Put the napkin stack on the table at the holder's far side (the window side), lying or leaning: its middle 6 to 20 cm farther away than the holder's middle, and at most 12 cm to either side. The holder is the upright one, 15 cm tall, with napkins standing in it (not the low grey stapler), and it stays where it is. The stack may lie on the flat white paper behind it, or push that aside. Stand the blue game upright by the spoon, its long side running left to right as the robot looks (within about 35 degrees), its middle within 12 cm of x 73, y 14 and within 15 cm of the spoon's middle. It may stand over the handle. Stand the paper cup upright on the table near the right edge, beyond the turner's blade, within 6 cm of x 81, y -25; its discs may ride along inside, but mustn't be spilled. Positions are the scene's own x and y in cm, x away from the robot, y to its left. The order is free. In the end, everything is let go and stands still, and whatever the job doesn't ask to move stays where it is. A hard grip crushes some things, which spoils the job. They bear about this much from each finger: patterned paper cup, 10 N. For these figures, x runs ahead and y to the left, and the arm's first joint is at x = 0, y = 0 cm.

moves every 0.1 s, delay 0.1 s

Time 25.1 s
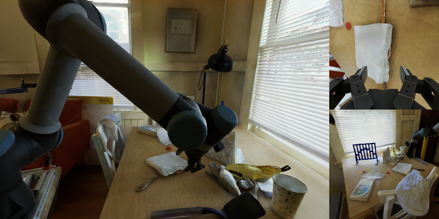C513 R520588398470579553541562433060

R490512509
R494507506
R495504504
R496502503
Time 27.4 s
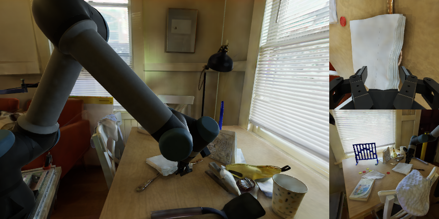C513 R512599409468579553540561432060

R500501501501500500460
hold
R500500500500500500460
R500500500500500500464
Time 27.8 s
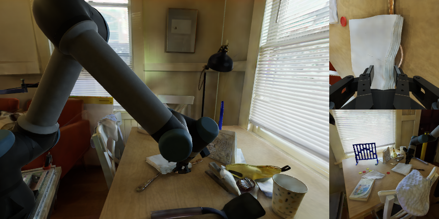C513 R512599409468578553540562432036

R500500500500500500478
R500500500500500500480
R500500500500500500482
R500500500500500500482
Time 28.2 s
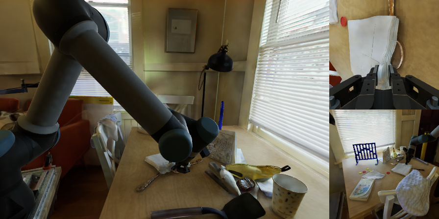C513 R512599409468578553540562433018

R500500500500500500482
R500488500
R500476500
R499458501
R499444503
R495432510
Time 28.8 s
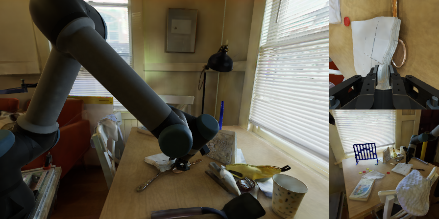C513 R511597409468578553540562433018

R492424517
R488421523
R485421527
R486431525
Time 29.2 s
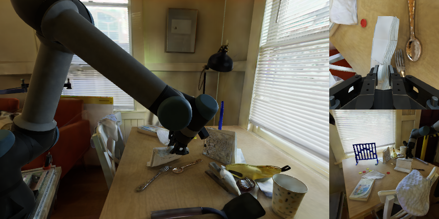C513 R509579413467578553540562433018

R487441523
R490455518
R492465514
R495476509
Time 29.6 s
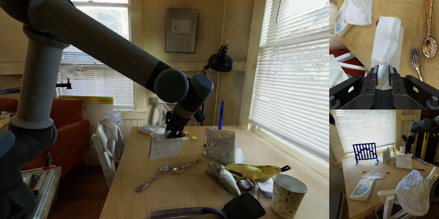C513 R506565418467578553540562433017

R497484506
R499489503
R500493502
R501495501
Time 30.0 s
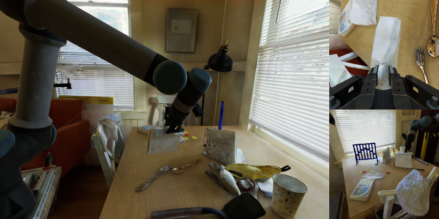C513 R505561420468578553540562433017

R501497500
hold
hold
hold
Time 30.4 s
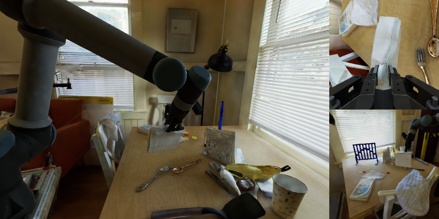C513 R505560420468578553540562433017

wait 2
R512497495501503500490
R523492491502507500490
R544483483504513501490
R562476476506518502490
R576470470508522503490
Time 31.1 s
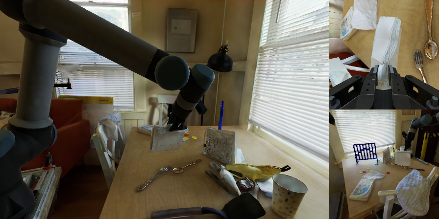C513 R510557418471578556537563432017

R585467466509525503490
R592466465509527503490
R595467465510527503490
R599471468510527503490
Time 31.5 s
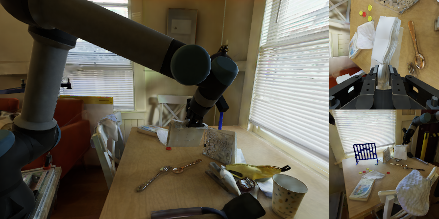C513 R530549411482573566522568430017

R601474471510526503490
R604479476510525502490
R606483480510524502490
R608489485510523501490
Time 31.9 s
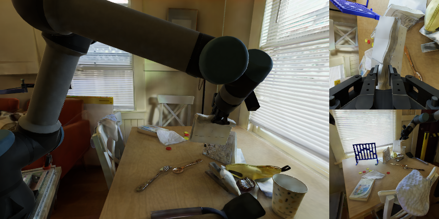C513 R554542404496567574506574433017

R609494489510522500490
R609497493509521500490
R609500495509521499490
R607504505509520499490
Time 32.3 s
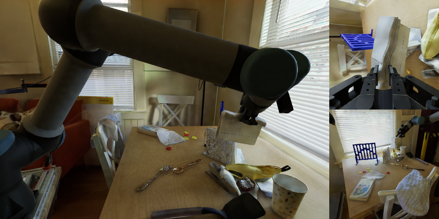C513 R580540402510561579494579439017

R605508513509519499490
R589516536509516499490
R574524556508513499490
R551531575507508500490
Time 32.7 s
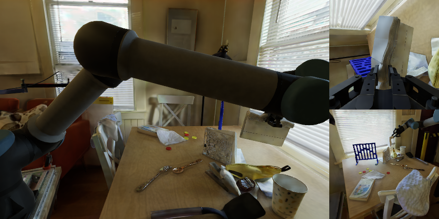C513 R605541404524555580486583447017

R534536588505505500490
R521539596504502500490
R513540600503501500490
R509541602
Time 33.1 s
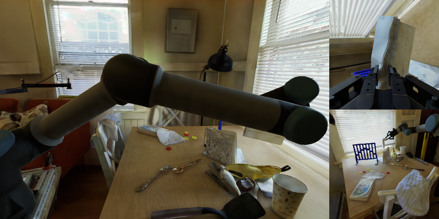C513 R616548424528551581483586452017

R508541603503500500490
R506544595
R505547587
R503554563
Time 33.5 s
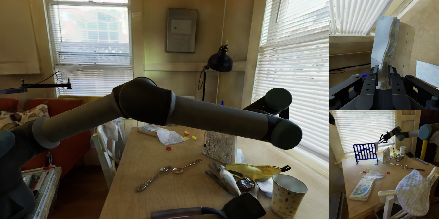C513 R618557447529549582484587453017

R501560542
R496559513495500502490
R492556492491500503490
R488551474485500505490
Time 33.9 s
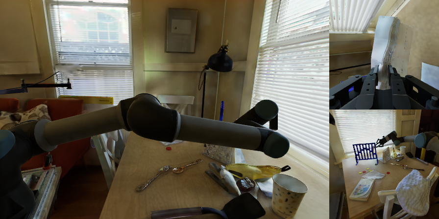C513 R619567459529549582484587454017

R485547464481500507490
R484541456476500508490
R483538452473500509490
R483536452472500510490
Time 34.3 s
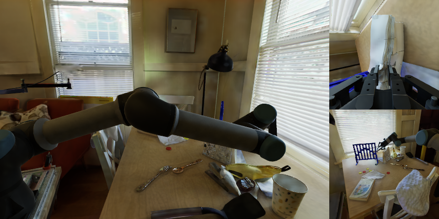C513 R616580452526562574479578441016

R483534453472500510490
R484531456474500509490
R485530458475500509490
R486526463478500508490
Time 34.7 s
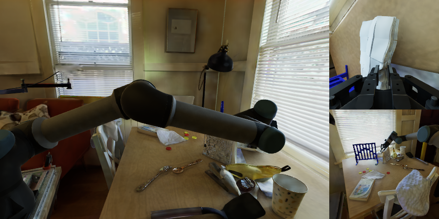C513 R612589441520579557474561425015

R488524468481500507490
R490518475485500505490
R492513481488500504490
R495507488492500502534
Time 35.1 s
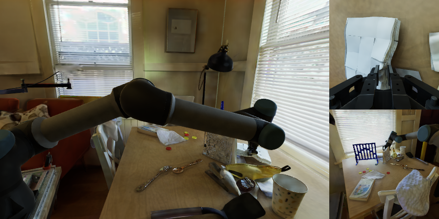C513 R609595433515589544470546416015

R497504493495500501534
R498501497497500501534
R499499499499500500534
R499499501499500500529
